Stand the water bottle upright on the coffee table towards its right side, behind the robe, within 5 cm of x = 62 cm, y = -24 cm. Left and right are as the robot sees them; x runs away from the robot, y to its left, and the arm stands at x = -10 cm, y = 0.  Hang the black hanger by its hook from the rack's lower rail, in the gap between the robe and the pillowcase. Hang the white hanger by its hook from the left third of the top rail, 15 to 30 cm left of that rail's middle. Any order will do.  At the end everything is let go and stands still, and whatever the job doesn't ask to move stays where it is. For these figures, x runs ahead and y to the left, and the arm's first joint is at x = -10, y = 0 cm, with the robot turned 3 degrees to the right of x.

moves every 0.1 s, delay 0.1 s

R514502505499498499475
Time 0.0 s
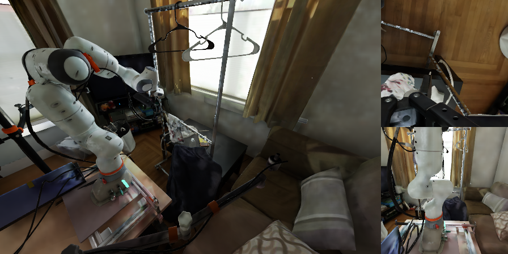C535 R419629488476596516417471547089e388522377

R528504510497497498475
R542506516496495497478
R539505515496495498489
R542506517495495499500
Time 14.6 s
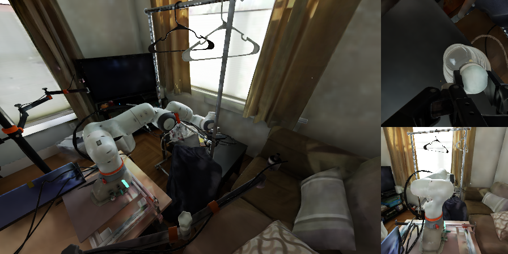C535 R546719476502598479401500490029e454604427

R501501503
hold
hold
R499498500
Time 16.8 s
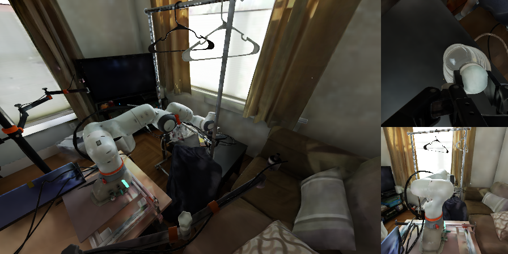C535 R546720476503598480401501490029e454605427

R499500500500500500535
R500501501500500500526
R500501501500500500516
R500501501500500500506
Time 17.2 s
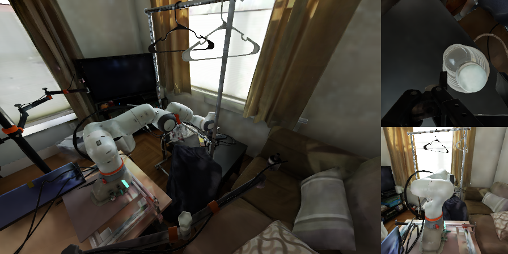C535 R546719476503598480401501490061e454605427

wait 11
R499477502501500501500
R498453503502500502500
R493431506504501504500
R486417507505502507500
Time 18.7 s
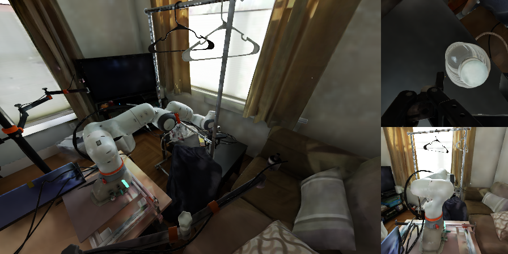C535 R548713478504598481401502489064e454600426

R476413507505504508500
R470415506504506508500
R465419506504507507500
R463422506503508506500
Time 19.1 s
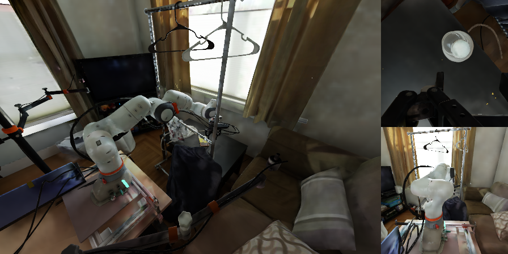C535 R544687482499599485400497492064e452584426

R462423506502510504500
R461423506502511504500
R458425506502513503500
R456427505502514503500
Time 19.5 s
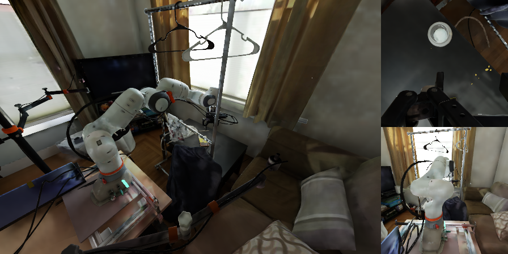C535 R537664486495599487400495499064e446569424

R447434502503518502500
R438441499503521501500
R434456495503522500500
R434469490502521499500
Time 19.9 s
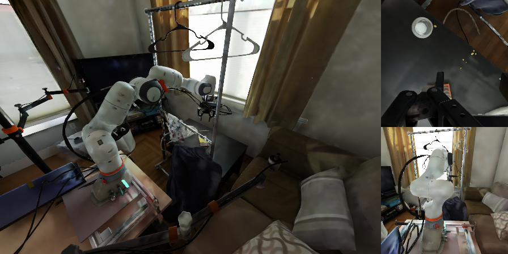C535 R526648489494599490401495513064e439556421

R438479488503521498500
R454489488503517498500
R456491487503517497500
R456491488504518497500
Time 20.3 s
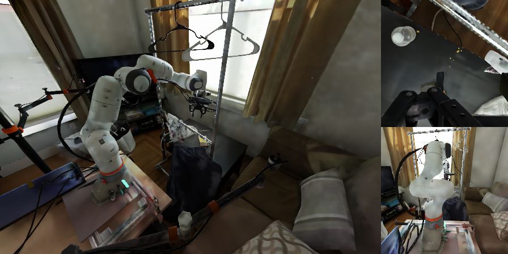C535 R509640489493599491405496529064e428543416

R451490489504520496500
R460491491504516497500
R458489491504516496500
R457489490504518496500
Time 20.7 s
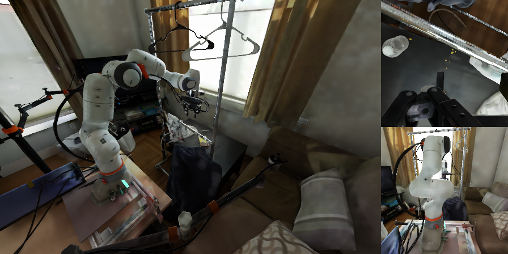C535 R499638488494600493409498541064e421536411

R453488490504520495500
R462490491504516496500
R461489490504516496500
R460489489504517495500
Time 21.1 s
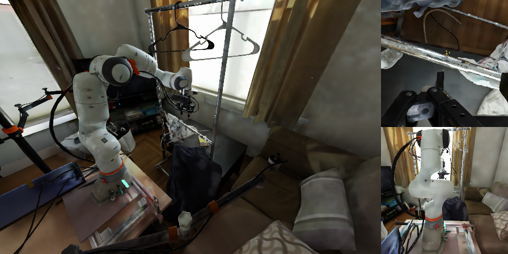C535 R487636487496600495416499554064e413531406

R456488489504519495500
R464490491503515495500
R462489491503515495500
R460489491503517495500
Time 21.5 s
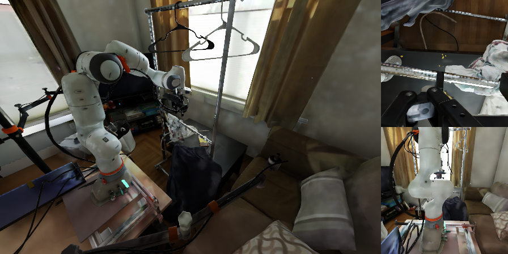C535 R474632486498600498425500567064e405526398

R456489491503519494500
R465491492503515495500
R464490492504515495500
R462489492504516495500
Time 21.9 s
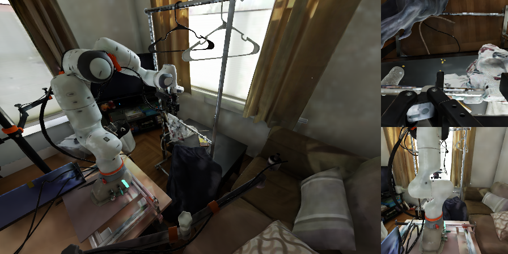C535 R462630485500600498436501576064e399524392

R458489491504518494500
R466491493503515495500
R465489493504515494500
R464487493504516494500
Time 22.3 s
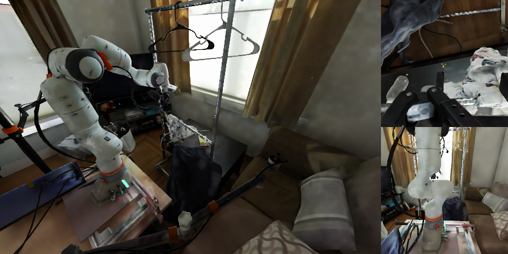C535 R451627484503600499447502585064e393522385

R460484493504518494500
R467487494504515495500
R460478493504517493500
R453469492504521492500
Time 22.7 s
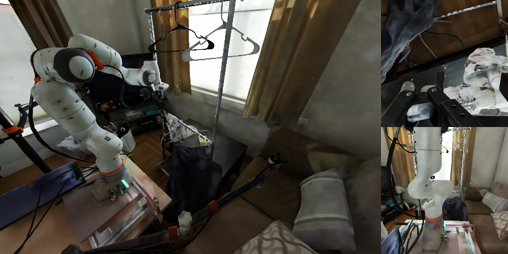C535 R440623485507600501459502591064e387522378

R448456493504522490492
R446445493504522488492
R456434495505519487494
R466427498505517486500
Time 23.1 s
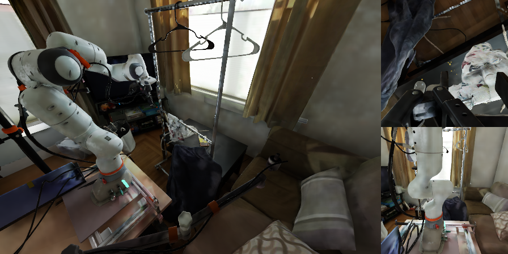C535 R425612485516599502475502597056e381523371

R480422502504513487500
R488420506503511487500
R497419510503508487500
R503419512502506487500
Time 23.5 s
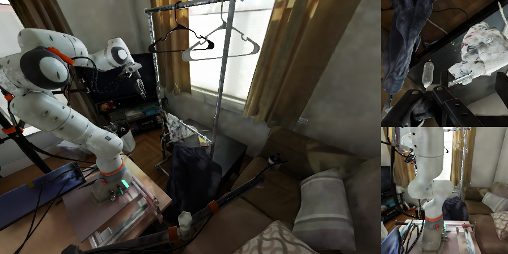C535 R417587485531595504486500599056e375524364

R506419514502505488500
R507419515501504488500
R507419517501504489500
R506420519501504489500
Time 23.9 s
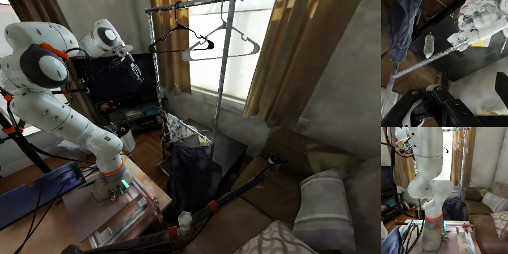C535 R418563487544589506487500599056e374524367

R507420520501503490500
R508420520501503490500
R514421519501503493500
R519422518501502495500
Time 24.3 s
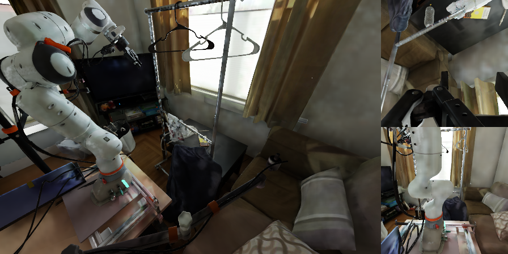C535 R419539490556583507488500599056e376523374

R526423516
R532424515
R526447514
R518470513499500504500
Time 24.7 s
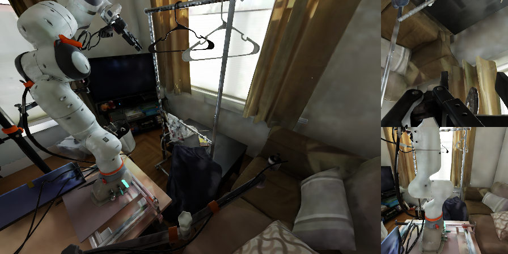C535 R425519492560580506490500599056e381523384

R510489512499500504500
R505496509499499503500
R502497505
R502497502
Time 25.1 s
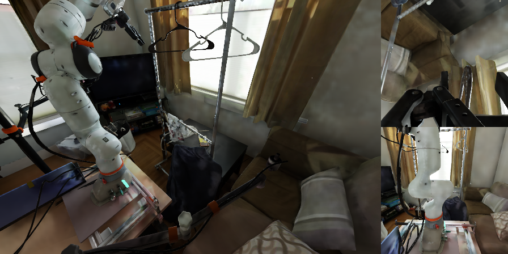C535 R428515495558581506490500600056e385523392

R502497501
R502499501
R502500501
hold
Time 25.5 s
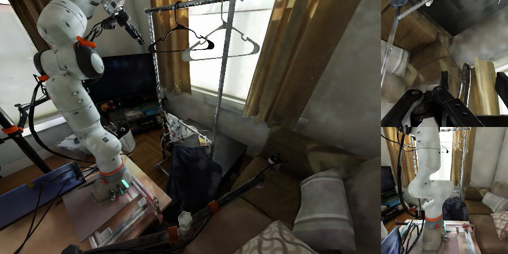C535 R428514495557582506489500599056e386524393

hold
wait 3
R511510500
R523519502
R531526503
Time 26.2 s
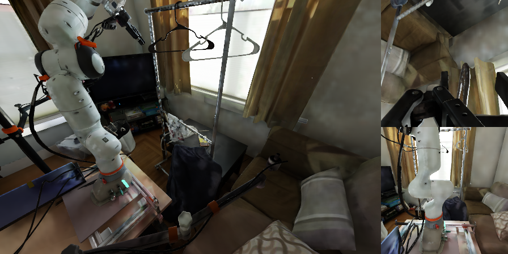C535 R429515495557582506489500599056e387524394

R534531503
R527527500
R519522497
R509514496502500500460
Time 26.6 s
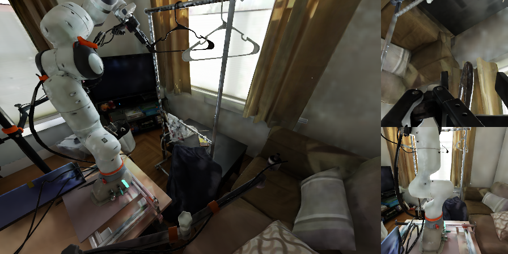C535 R440522497557582504490502599056e387523392

R503509495502500500460
R500506496502499500460
R499505497503499500460
R500505498503499501468
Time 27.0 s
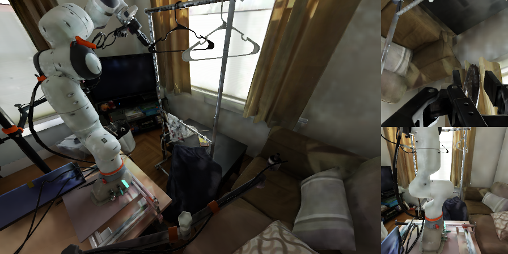C535 R440523497558582504490502600022e386523390

R500505498503499501479
R501504498502500501489
R500504498501500500493
R499504499500500500493
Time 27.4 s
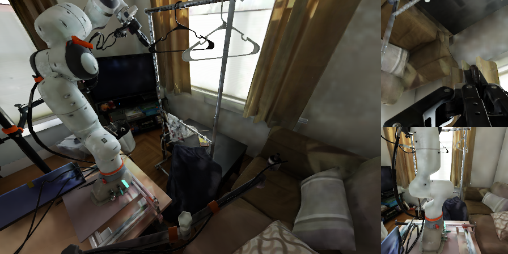C535 R441524496557582506490500599008e385523388

R499503500500500500493
R498503500
R497502501
R497502501
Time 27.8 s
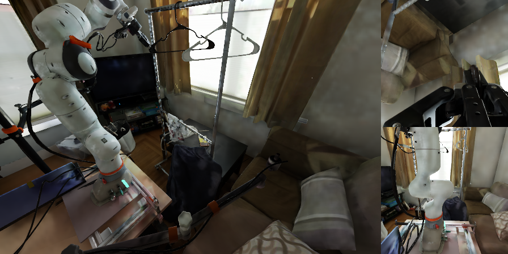C535 R441524496558581506490500599008e385523387

R497502501
R497490501
R497477501
R497465501
R499455502
R504462504
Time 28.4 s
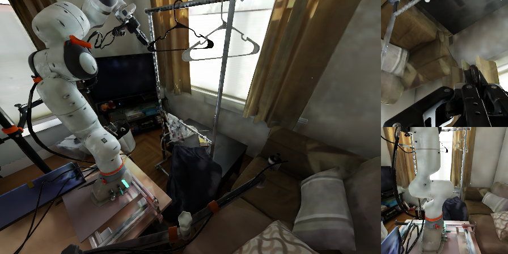C535 R438519495557582507489500599008e385523389

R507473506
R509485507
R509490505
R508491504
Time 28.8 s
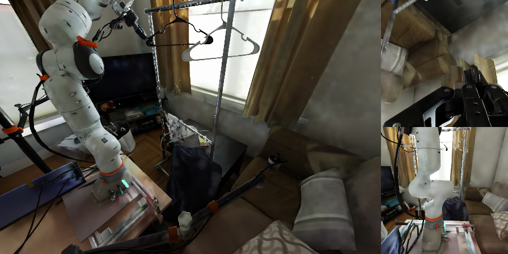C535 R438515496556582507489499599008e388523393

R507490502
R506490502
R505490502
R503490500
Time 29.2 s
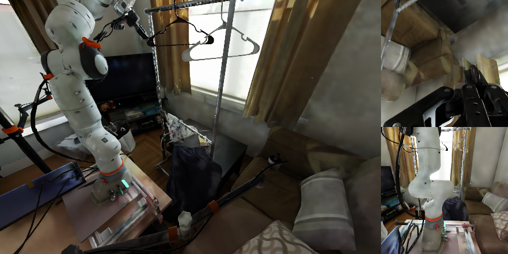C535 R440514497557582505490501599008e390524396

R501492499
R499495498
R498498499
hold
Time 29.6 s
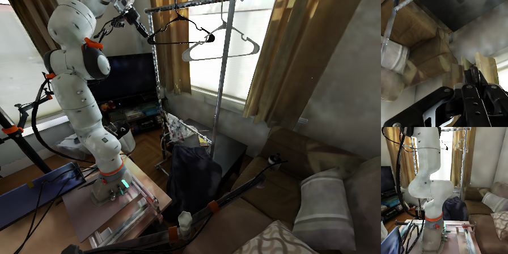C535 R440512496557582506490500599008e390524397

hold
R501501499
R501501499
R501501499
R501501499
R501501499
R501501499
R501501499
R501501499
R500501499
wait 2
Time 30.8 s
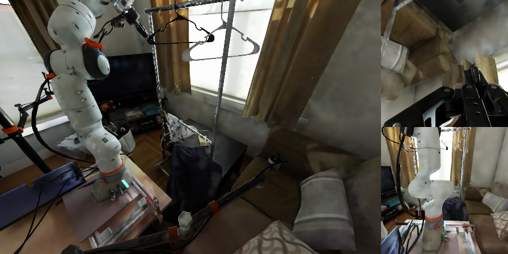C535 R440512497557582506489500599008e390524397

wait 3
R485499497
R471499495
R457499494
R461500495
R464510493500501503493
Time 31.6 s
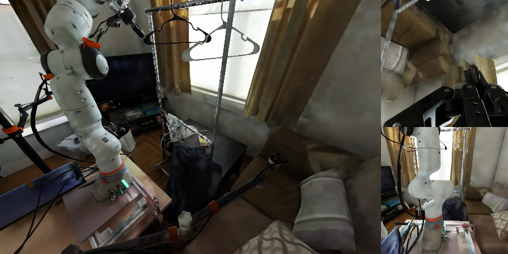C535 R431512495557582506488500599008e388524395

R468522490500501505493
R468532488499501508493
R474540486499501509493
R482544485500500510493
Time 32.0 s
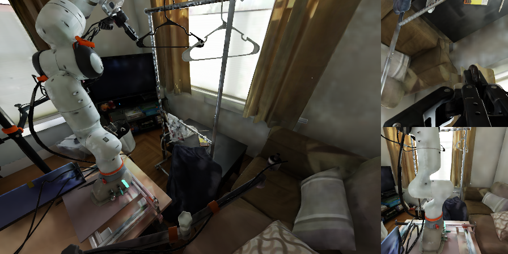C535 R422519492553585504488503599008e385523390

R489548485501500510493
R495538488502501508493
R495539488502500508493
R493541488502499509493
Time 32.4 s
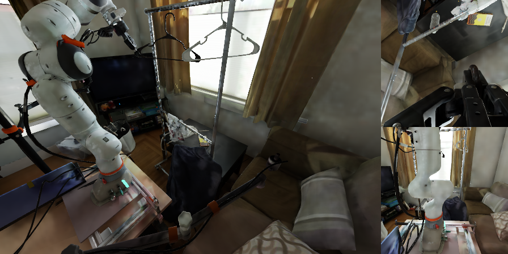C535 R420529489546589502488504599008e381522383

R491546488502499511493
R492536490502498508493
R491536490502498508493
R490538490502497509493
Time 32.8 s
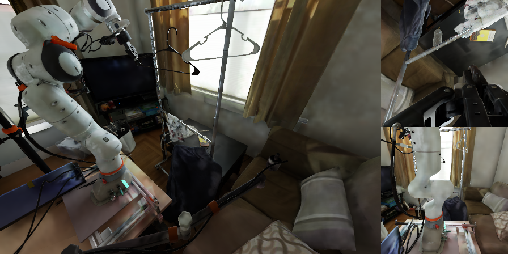C535 R419542484538592500489504599008e378523375

R488543490502496511493
R490534493502496509493
R489536493503496509493
R488538492503496510493
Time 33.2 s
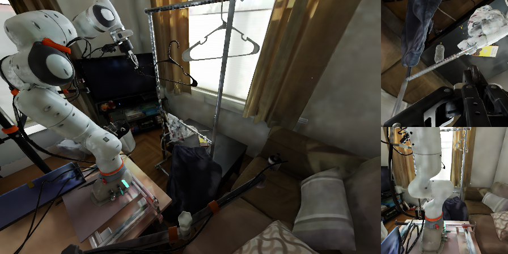C535 R417554480530595499488505599008e375524369

R486543491503496512493
R488533494503496509493
R488534494503496509493
R487535494503496510493
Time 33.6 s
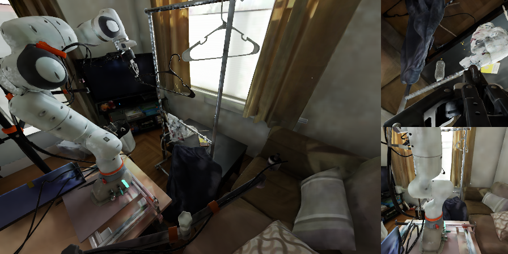C535 R415565477522597499487505599008e373525364

R485541493503496512493
R488532495503497510493
R488533495503497510493
R487535495503497510493
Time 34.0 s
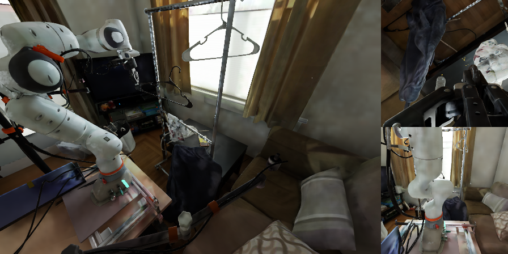C535 R414577473514599497485505599008e373525360

R486539495503496511493
R488531497503497509493
R489532498504497509493
R489534499504497509493
